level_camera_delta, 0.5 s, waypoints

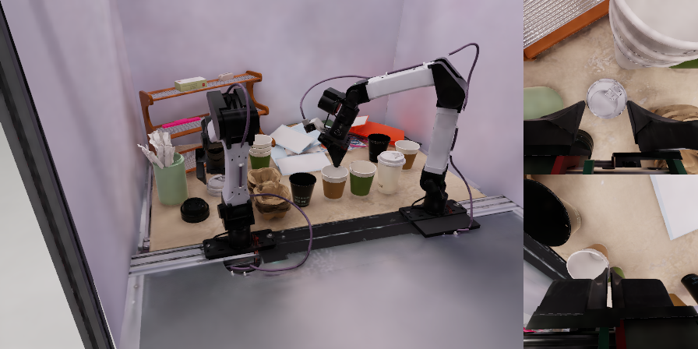R 238 560 1077, -33 94 7, 36 6 93, 3. L -159 622 1090, -8 76 65, 99 0 12, 85. Camera 675, -1 49 87, 100 1 0

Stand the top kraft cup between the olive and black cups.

R497503501498499501498 L499499503501497501501
